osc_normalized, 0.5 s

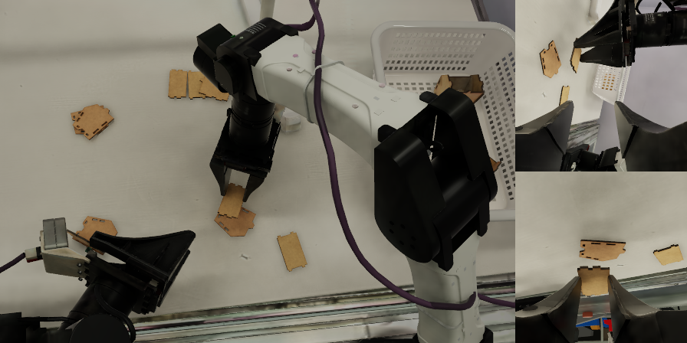R 255 -26 56, -23 4 -97, -30 -95 3, 30. L 152 52 121, 85 -42 -32, 26 -20 95, 44. Camera 21 5 719, 37 -9 -93, -2 -100 9

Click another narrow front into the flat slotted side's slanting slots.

[-0.067, 0.072, 0.060, 0.009, 0.036, -0.105, 0.56, -0.027, -0.037, -0.062, 0.027, 0.001, -0.006, -0.03]
